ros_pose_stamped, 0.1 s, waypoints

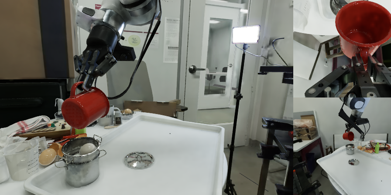R 659 144 266, 0 58 -82, -100 1 1, 13. Camera 345 485 323, 38 -90 -20, -92 -39 1
pose: {position: {x: 0.6590, y: 0.1445, z: 0.2661}, orientation: {x: -0.670, y: 0.678, z: 0.217, w: 0.212}}
gripper: {position: 0.0132}

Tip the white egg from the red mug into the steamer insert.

pose: {position: {x: 0.6349, y: 0.1001, z: 0.2679}, orientation: {x: -0.670, y: 0.699, z: 0.184, w: 0.168}}
gripper: {position: 0.0001}
